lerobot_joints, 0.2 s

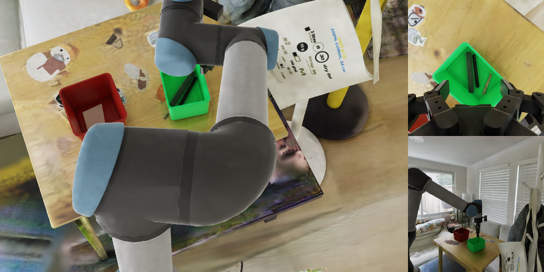R joints -200 -76 107 -124 -90 25, 561 -65 665, 4 -3 -100, -71 -71 -1, 75. Camera -111 68 1744, 40 -10 -91, -25 -97 0
{"j1.pos": -200.2, "j2.pos": -75.9, "j3.pos": 107.4, "j4.pos": -124.0, "j5.pos": -90.5, "j6.pos": 25.0, "grip.pos": 88}

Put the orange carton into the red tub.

{"j1.pos": -216.6, "j2.pos": -76.3, "j3.pos": 108.1, "j4.pos": -120.3, "j5.pos": -82.9, "j6.pos": 26.8, "grip.pos": 88}
